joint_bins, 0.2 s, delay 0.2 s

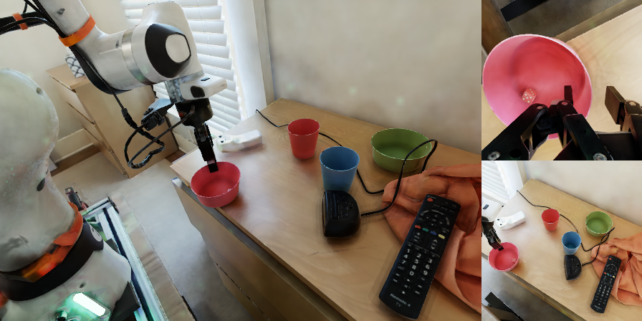R joints 51 1 -31 -160 -20 153 62, 323 100 49, -7 -20 -98, 39 90 -21, 40. Camera 136 -391 441, 38 70 -61, 79 -58 -18

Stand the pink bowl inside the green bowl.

129 128 128 128 128 128 128 0
